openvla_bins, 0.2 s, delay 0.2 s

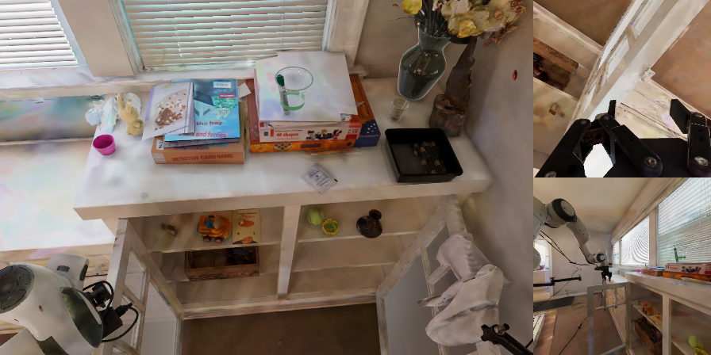R -411 311 782, -13 46 88, -77 51 -38, 68. Camera 1135, 1 -60 -80

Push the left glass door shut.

127 128 128 128 128 127 196
